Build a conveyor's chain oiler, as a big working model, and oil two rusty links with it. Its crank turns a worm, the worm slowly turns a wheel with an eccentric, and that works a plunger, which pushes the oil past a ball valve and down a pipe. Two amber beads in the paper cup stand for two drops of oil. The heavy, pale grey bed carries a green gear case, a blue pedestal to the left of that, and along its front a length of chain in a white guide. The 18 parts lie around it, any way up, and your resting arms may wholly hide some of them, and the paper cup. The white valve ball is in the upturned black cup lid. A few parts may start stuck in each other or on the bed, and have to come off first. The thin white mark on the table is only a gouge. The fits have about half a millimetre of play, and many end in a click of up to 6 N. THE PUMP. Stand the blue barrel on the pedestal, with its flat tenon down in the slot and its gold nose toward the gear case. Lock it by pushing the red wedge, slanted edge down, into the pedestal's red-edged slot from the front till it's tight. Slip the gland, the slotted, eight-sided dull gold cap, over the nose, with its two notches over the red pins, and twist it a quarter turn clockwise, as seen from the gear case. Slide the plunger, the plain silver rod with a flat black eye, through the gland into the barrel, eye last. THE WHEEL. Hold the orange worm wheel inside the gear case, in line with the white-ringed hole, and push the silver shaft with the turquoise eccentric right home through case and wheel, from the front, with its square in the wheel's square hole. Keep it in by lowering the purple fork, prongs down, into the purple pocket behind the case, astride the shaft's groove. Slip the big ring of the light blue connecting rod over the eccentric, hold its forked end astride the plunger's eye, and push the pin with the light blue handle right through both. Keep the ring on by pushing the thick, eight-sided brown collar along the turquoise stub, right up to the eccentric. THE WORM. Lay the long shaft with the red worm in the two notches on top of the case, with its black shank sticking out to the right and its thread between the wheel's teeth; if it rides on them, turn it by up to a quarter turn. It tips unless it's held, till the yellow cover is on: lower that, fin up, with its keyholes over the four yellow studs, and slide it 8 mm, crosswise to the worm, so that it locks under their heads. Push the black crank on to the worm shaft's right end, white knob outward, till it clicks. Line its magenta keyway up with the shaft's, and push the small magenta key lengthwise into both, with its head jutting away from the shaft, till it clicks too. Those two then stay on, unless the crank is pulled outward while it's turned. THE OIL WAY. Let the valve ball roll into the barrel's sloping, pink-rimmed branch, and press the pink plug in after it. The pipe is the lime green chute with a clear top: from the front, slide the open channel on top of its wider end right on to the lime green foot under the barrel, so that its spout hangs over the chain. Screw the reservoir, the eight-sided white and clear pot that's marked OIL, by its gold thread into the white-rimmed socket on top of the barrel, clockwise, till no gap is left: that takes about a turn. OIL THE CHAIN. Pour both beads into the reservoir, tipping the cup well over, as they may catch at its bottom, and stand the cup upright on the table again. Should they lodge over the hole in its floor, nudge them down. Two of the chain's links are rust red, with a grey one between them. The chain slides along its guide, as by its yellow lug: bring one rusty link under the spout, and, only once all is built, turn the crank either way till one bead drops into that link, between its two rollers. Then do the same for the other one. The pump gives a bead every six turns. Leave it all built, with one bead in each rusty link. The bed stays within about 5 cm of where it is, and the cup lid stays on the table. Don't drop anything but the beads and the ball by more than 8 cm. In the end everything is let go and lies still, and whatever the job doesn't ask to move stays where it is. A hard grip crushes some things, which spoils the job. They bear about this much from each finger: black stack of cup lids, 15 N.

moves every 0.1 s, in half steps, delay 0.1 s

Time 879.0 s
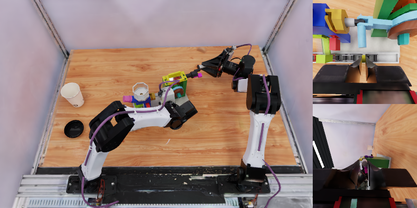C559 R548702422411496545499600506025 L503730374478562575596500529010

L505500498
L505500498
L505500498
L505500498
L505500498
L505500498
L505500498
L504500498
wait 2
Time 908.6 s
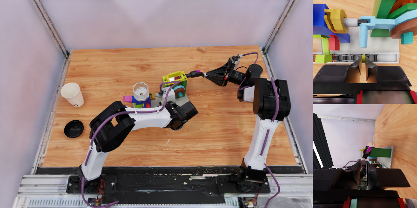C559 R552701408411498546500600505015 L504730374478561576596500528010

R484468560500506500490
R484488565499506502490
R483510562495504502490
R486534554492500502490
R487548548492498502490
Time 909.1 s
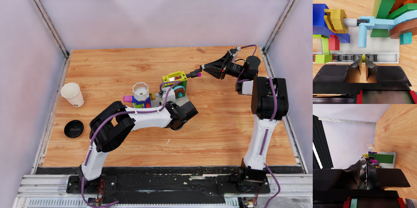C559 R549697416412498547501600506015 L504730374478561576596500528010

R488558534493496501490
R490568522493494501490
R494568506495494502490
R498568492496492500490
R502558476500490500490
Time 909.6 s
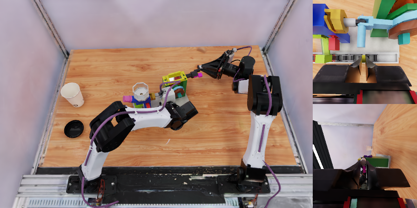C559 R548705421412500548501600502015 L504730374478561576596500528010

R505548464504488500490
R509540452506490501490
R512534442504488500490
R512514438507488499490
R513492441509488500490
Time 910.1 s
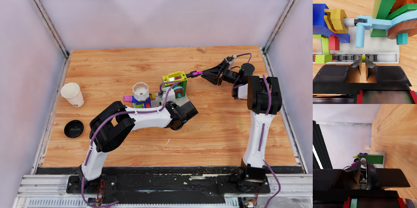C559 R549712416412500548501600501015 L504730374478561576596500528010

R512472450510494499490
R512458454510494499490
R511442467509496500490
R509432480512498500490
R505430496509500500490
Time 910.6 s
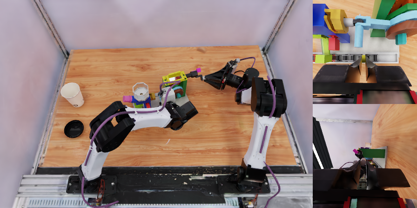C559 R551709409412499547501600503015 L504730374478561576596500528010

R498430508506502501490
R495436525
R492446539
R493462537
R494470531
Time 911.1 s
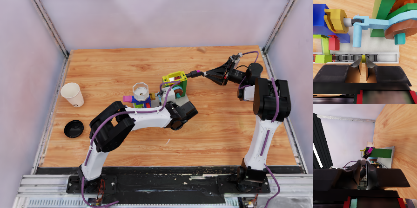C559 R551700409411498546501600506015 L504730374478561576596500528010

R496482523501506503490
R498484520501506503490
R498484520501506503490
R498484520
R499486518
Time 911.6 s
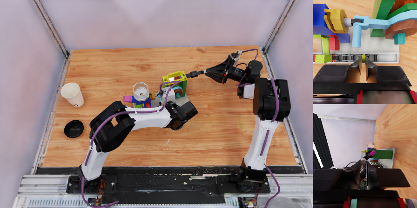C559 R551698410411498546501600505015 L504730374478561576596500528010

R499490513
R503496506
R504498500
R504498500
hold
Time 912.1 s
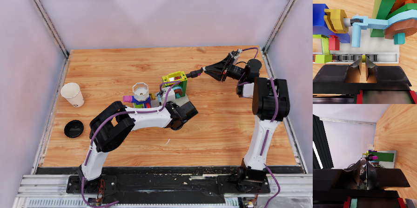C559 R550697412412497548500600506015 L504730374478561576596500528010

hold
hold
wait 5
R496502511
R490502526498498499490
R487510539496498500490
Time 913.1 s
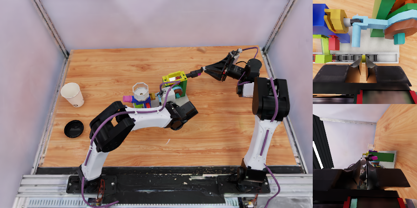C559 R550697413412497547500600506015 L504730374478561576596500528010

R486520545493500501490
R486534541493500501490
R485548535491500500490
R487558523491500500490
R489568515489498499490
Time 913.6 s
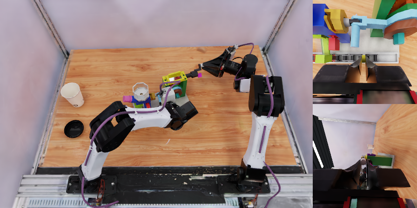C559 R548699420411497545500600506015 L504730374478561576596500528010

R493572501492498498490
R495574488494496499490
R501566473
R504558461501494498490
R509548448
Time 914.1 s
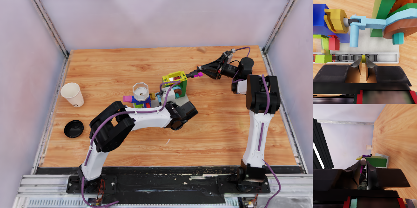C559 R548707421411498545500600504015 L504730374478561576596500528010

R509542436499494497490
R512528426499492497490
R512508422504490498490
R511476435509492496490
R510458446511496497490
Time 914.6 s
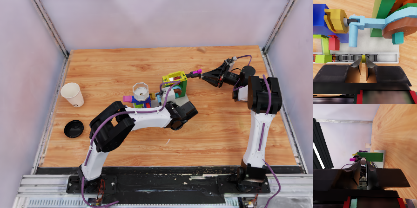C559 R550712414411498546499600502015 L504730374478561576596500528010

R507442458511500497490
R505434471510502499490
R500430488507504499490
R498430503505508498490
R493436521503510499490
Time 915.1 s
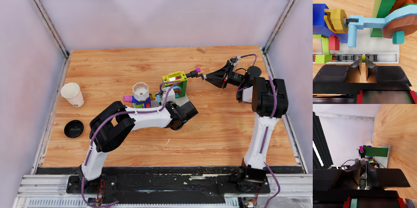C559 R552705408410498543500600505015 L504730374478561576596500528010

R489438535503512499490
R486456549500512500490
R485480551496510500490
R487502548493508501490
R487514543493506501490
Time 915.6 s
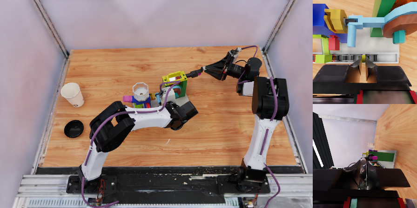C559 R550697413411497545500600506015 L504730374478561576596500528010

R486520541496506500490
R489526531494506499490
R491528525494506499490
R492532523494506499490
R491534520496506500490
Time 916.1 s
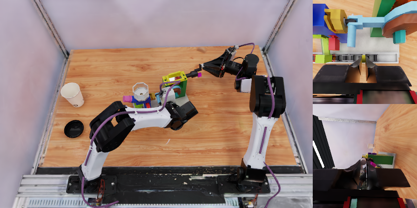C559 R549698418410498544500600505015 L504730374478561576596500528010

R491536520496504500490
R490534517496504500490
R493530512
R493524508
R494520506
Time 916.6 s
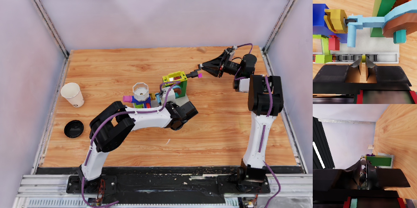C559 R548700420411498545500600503015 L504730374478561576596500528010

R494520506
R495520504
R495520504
R495516502
R496510500
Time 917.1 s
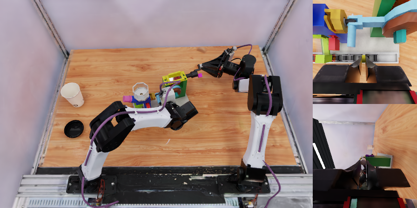C559 R548702421411498546499600502015 L504730374478561576596500528010

R497506498
R497504498
R497504498
R497504498
R497504498
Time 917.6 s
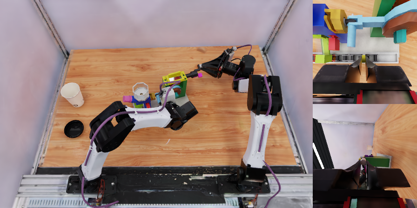C559 R548702421411499546500600503015 L504730374478561576596500528010

R497504498
R498502496
R498502496
R498502496
R498502496
R498502496
R498502496 L511500504
L523500508
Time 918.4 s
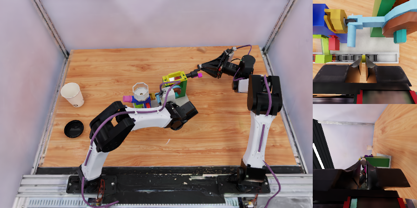C559 R548703421411499546500600503015 L504730374478561576596500528010

L533498511
L544498516
L548498516
L547498515
L534498512
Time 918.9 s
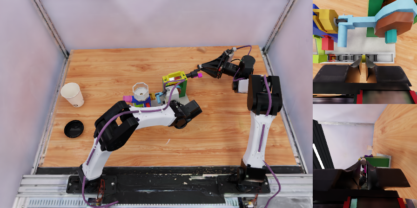C559 R548703421412499547500600502015 L508730376477561576596500528010

L531498511
L529498510
L533498511
L529498510
L526498510
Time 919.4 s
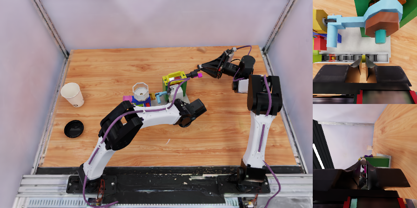C559 R548703421412499547500600502015 L512730377477561576596500528010

L525498509
L525498509
L525498509
L523498508
L518498508
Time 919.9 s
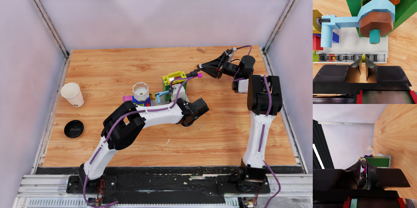C559 R548703421412499547500600502015 L514730378477561576596500528010

L515498506
L513498505
L513498505
L513498505
L512498507
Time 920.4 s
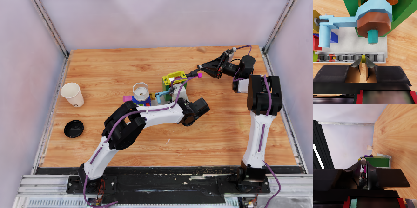C559 R548703421412499547500600502015 L515730378477562576596500528010

L509498505
L505498503
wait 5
R497516501498498499490
R496536500498496499490 L501498503
R498548492498494499490 L502500501
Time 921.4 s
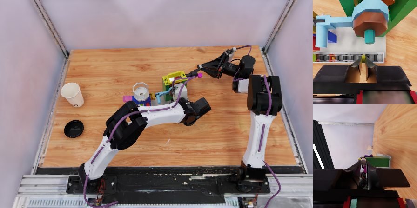C559 R548703421412499547500600502015 L516730378478562576596500528010

R501562487498492499490 L503500502
R503566474498492499490
R506564460498490499490
R511548449501490498490
R512530442505488498490
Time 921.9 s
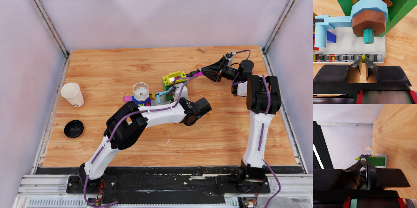C559 R548710420412500548500600501015 L517730378478562576596500528010

R513508441510488499490
R515488442513490498490
R514468451513494498490
R514454455513494498490
R512440470513496498490
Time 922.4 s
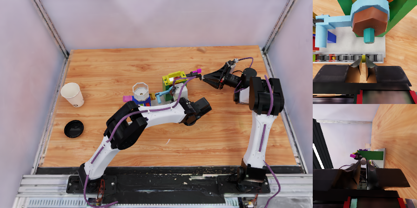C559 R551712411412499548500600501015 L517730378478561576596500528010

R511428481513498498490
R506424497513500498490
R503420511510502499490
R496432528506504501490
R493444542502506501490
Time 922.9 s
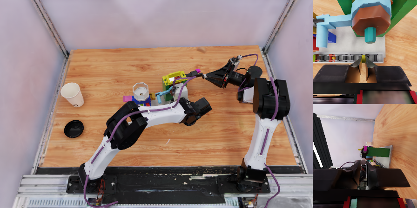C559 R552702408411498546501600506015 L517730378478561576596500528010

R492464555497506501490
R489476560495506502490
R487496564493506501490
R488514562492504502490
R487538555490500501490
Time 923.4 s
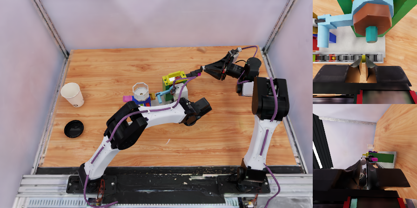C559 R550697414412498547501600507015 L517730378478561576596500528010

R487552548488498500490
R488564534488496500490
R492572523488496500490
R494576506491494500490
R499572490494492499490
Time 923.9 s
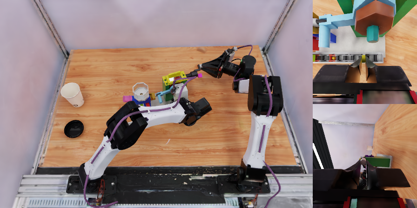C559 R548703421412499548500600503015 L517730378478561576596500528010

R499554486498490499490
R502542476503490499490
R503540470503490499490
R505542464501488498490
R504538468498488499490
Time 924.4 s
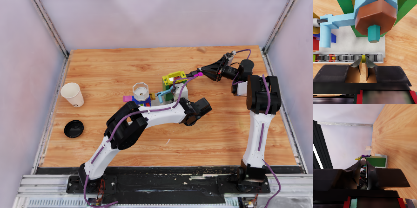C559 R548708420412499548500600502015 L517730378478561576596500528010

R505528466501486498490
R504522465503486499490
R506520462504486498490
R506516460505486498490
R506512460505486498490
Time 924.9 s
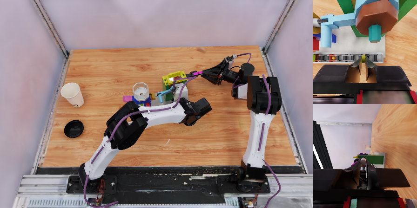C559 R549711417412499548500600501015 L517730378478561576596500528010

R504506468505488498490
R503504474505488498490
R502502480503490499490
R501502482503490499490
R501502482503490499490
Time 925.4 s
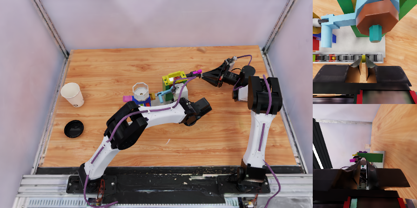C559 R550712415412499547500600503015 L517730378478561576596500528010

R501502482503490499490
R500502484501490498490
R498502487500492500490
R499502490500494500490
R498502492
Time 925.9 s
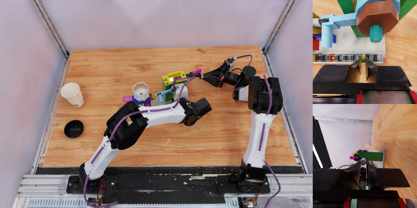C559 R550712414411498545500600504015 L517730378478561576596500528010

R497504494
R496504495
R497504498
R497504498
R497504498
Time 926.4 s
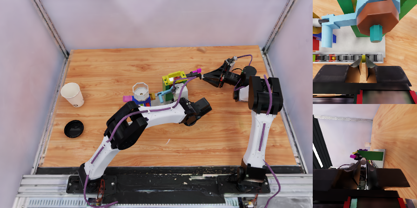C559 R550712413410498544500600504015 L517730378478561576596500528010

R497504498
R497504498
R497504498
R497504498
R496504500
R498504499
R502494488
R507486476503500499490
R510472471504502500490
R513456468508504498490
R512442479508506498490
R511432488510506499490
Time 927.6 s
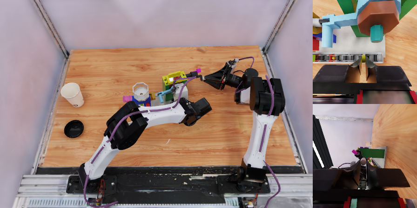C559 R551710409411498545499600503015 L517730378478561576596500528010

R507426504510508499490
R502426517507510499490
R498432531502512501490
R495438545500514500490
R492450560499514502490
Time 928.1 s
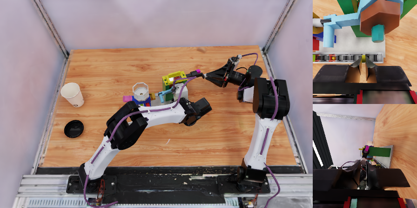C559 R552702407410498544500600506015 L517730378478561576596500528010

R488456569500514500490
R485470579500516500490
R482492581495516502490
R483522575490516501490
R485544567487512502490
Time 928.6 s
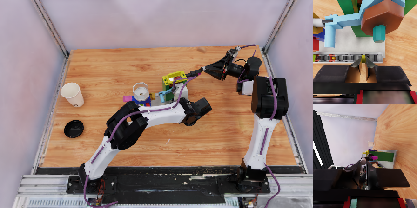C559 R550697414409497542500600508015 L517730378478561576596500528010

R487562552486510501490
R488576541484508500490
R494584522484506500490
R498584503487502499490
R503574483492498498490
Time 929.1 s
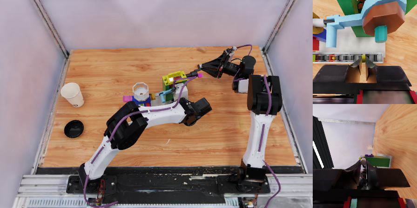C559 R548704421411497545499600505015 L517730378478561576596500528010

R504560468497494498490
R509534459504496498490
R509512459509498496490
R512496459511500497490
R512484459511502497490
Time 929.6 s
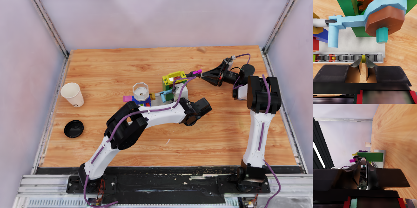C559 R550713415410499543499600501015 L517730378478561576596500528010

R512470463511502497490
R513458468511504497490
R511446476511504497490
R511434485511506497490
R507428499513508498490
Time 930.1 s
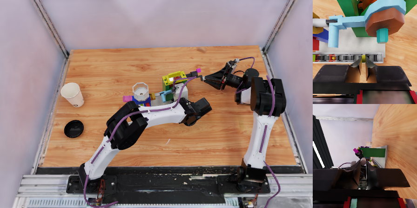C559 R551709408411498545499600503015 L517730378478561576596500528010

R504424514510508499490
R500430528504510500490
R497438542502512501490
R492446555499514502490
R489450568500514500490
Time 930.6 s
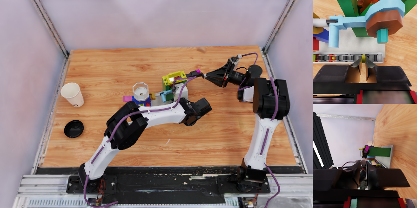C559 R552702408410498543500600505015 L517730378478561576596500528010

R486464577499516502490
R481478583497518501490
R479506582495518502490
R484538574487516502490
R485556558486512501490
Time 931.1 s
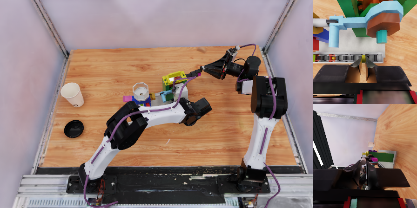C559 R549697415409497542500600508015 L517730378478561576596500528010

R488572546484510500490
R493582528484506500490
R496588511485502498490
R500582491488498498490
R504572472492496498490
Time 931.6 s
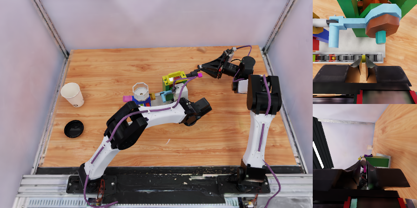C559 R548705421411498545500600504015 L517730378478561576596500528010

R509548459499494497490
R510522458505496498490
R511500460511500497490
R511490460511502497490
R513474461511504497490
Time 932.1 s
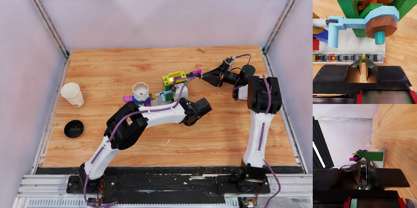C559 R550712414410499543499600501015 L517730378478561576596500528010

R512462466511504497490
R512450475511506497490
R512438484510506499490
R508446493510506499490
R506458501510506499490
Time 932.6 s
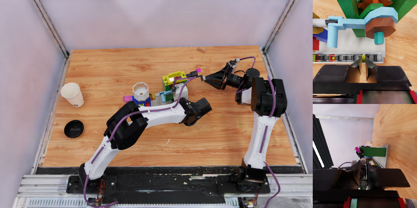C559 R552708408410498544500600503015 L517730378478561576596500528010

R504468505507506499490
R503474506507506499490
R505474507505506498490
R505474507505506498490
R505474507505506498490
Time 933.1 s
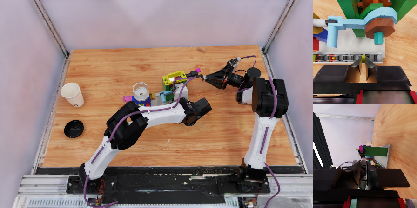C559 R552706407410498544500600505015 L517730378478561576596500528010

R505480507504506500490
R504490509502506501490
R504498509500506500490
R504498509499506502490
R504498509500506500490
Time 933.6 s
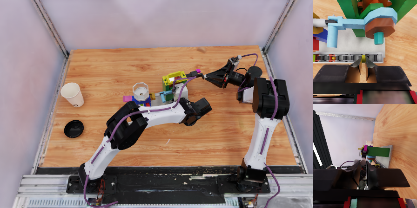C559 R552704407410497544501600507015 L517730378478561576596500528010

R502498508
R502498508
R502498508
R502498508
R503500506
R503500506
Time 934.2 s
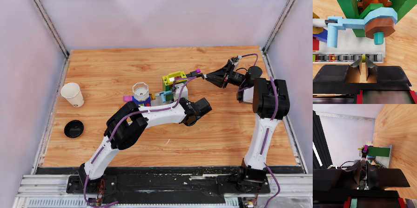C559 R552704407410497544501600507015 L517730378478561576596500528010

R503500506
R503500506
R503500506
R502500505
R502500505
R502500505
R502500505
R502500505
R501484510499504502490
R501470514499506502490
R498458524499506502490
R494450536499508502490
R490460550497506501490
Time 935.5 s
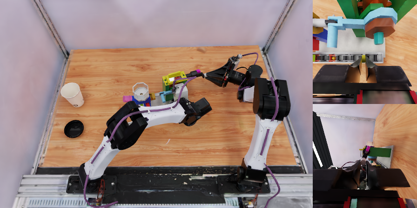C559 R551700408411498546501600506015 L517730378478561576596500528010

R488472558497506501490
R487496559495504502490
R487518555490500501490
R488536550490496501490
R487550543490494501490
